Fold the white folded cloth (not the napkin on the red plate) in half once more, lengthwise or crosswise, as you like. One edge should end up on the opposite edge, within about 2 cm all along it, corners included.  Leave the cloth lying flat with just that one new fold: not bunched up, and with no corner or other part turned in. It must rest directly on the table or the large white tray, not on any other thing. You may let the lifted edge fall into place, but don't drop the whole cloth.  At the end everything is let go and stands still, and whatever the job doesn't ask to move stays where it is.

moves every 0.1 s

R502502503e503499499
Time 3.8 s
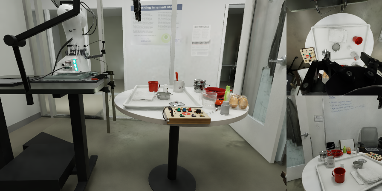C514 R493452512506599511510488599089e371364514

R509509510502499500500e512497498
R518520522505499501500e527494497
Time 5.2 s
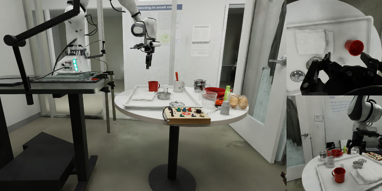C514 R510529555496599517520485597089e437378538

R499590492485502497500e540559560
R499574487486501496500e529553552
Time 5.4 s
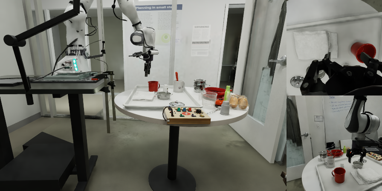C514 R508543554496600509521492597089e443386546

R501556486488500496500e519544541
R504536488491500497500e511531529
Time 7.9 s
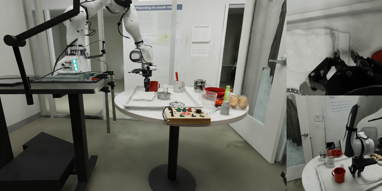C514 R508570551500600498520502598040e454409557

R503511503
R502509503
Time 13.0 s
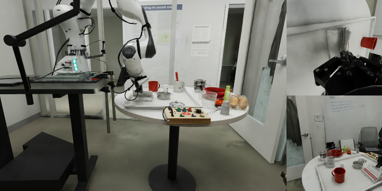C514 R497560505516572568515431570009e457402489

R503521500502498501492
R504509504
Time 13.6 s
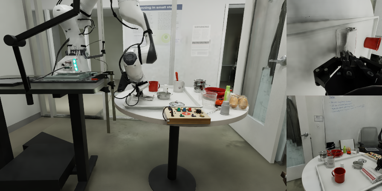C514 R498565505515571569515430569009e460407488

R500495502
R499495501
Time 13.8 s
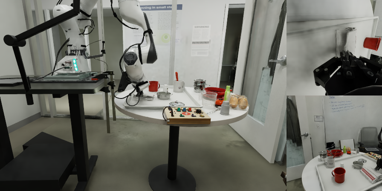C514 R498565506515571569514429569009e460407489

R499495500
R499496500
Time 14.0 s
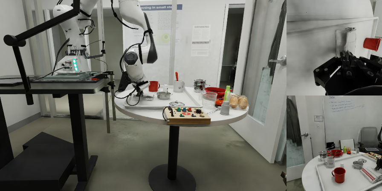C514 R498564506514571569514430570009e460407489

R499496500
R499496500
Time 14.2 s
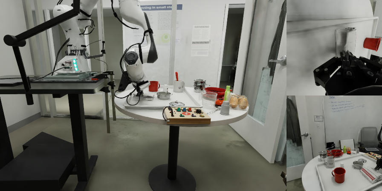C514 R498564506514571569514430570009e460407490

R498497500
R498497500
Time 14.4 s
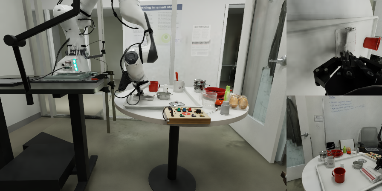C514 R499564506514571569515430570009e460407490

R497498500
R497498501
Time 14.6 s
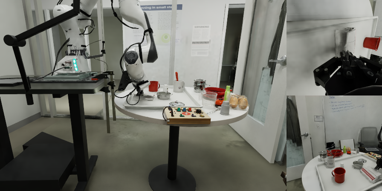C514 R498564506514571569515430570009e460407490

R498499501
hold
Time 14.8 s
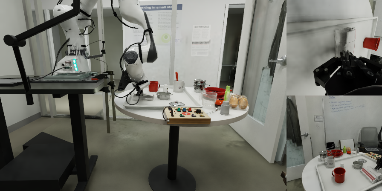C514 R498563506514571569515430570009e460406490

hold
hold
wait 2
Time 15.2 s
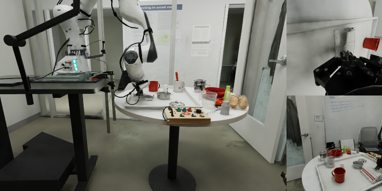C514 R498563506514571569515430570009e460406490

R500500500500500500518
R500500500500500500518
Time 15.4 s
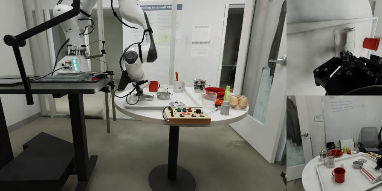C514 R498563506514571569515430570014e460406490

R500500500500500500518
R500500500500500499509
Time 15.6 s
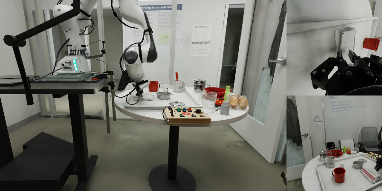C514 R498563506514571569515430570027e460406490

hold
hold
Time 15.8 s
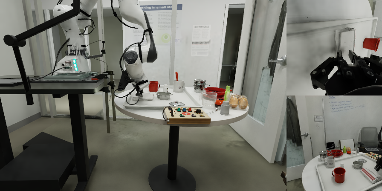C514 R498563506514571569515430570027e460406490

hold
hold
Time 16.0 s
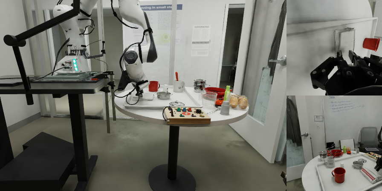C514 R498563506514571569515430570027e460406490

hold
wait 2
R500492496
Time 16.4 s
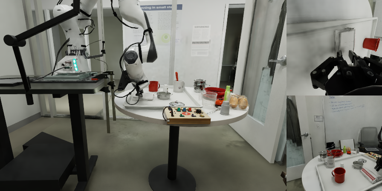C514 R498563506514571569515430570027e459406490

R499483492
R498468487500500500527
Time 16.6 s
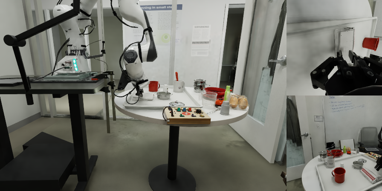C514 R498562505514571569515430570027e459405490

R496455482500500500527
R495447480500500501540
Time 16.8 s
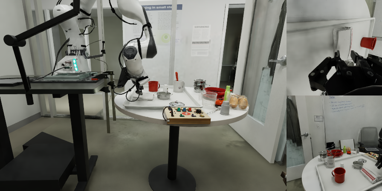C514 R498556502515571569513430570044e456400490

R494443479501501501539
R493451484501501502540
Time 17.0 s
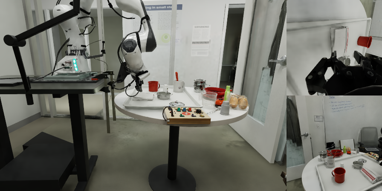C514 R498550500515571569513430570057e453396490

R493460488501501502532
R494475494501501503524
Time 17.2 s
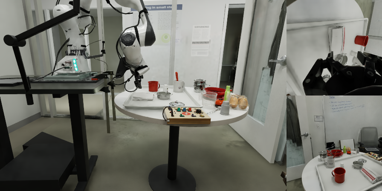C514 R497542497516571569513430570078e449390491

R495487498501500503515
R496495500500500503507
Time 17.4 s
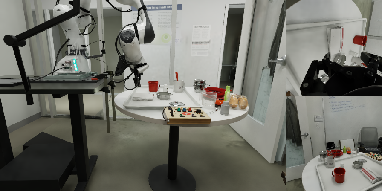C514 R497540496516571569513430570089e448389491

R497500500
R498500500
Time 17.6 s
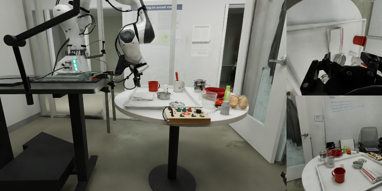C514 R496540497515571569513429570089e447389491

hold
hold
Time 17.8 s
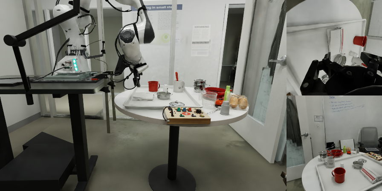C514 R496540497515571569514430570089e447389491

hold
hold
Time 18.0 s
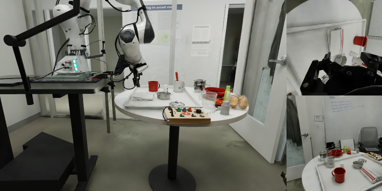C514 R495540497514571569515430570089e447388491

R502500500
R502500500
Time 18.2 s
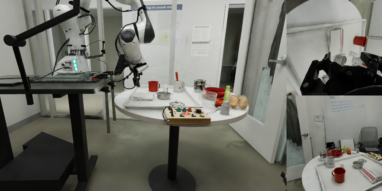C514 R496540497514571569515430570089e447388492

R502501500
hold
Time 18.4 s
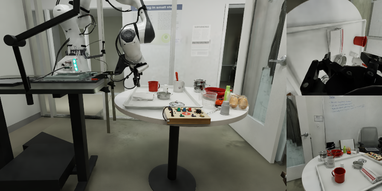C514 R496540497514571569515430570089e447388492

hold
hold
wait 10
